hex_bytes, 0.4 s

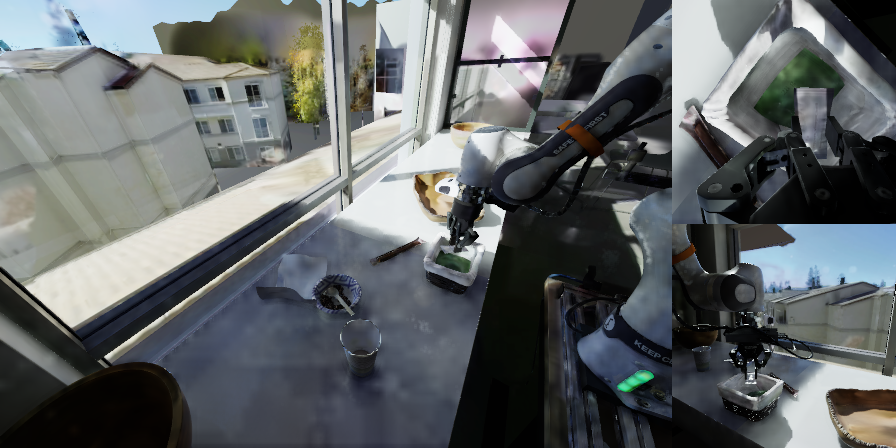R 338 500 590, -3 100 -2, 6 -1 -100, 29. Camera 615, -3 56 83, 100 6 0

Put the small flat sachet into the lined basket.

7FB8058DF7FF7F57FEFF3
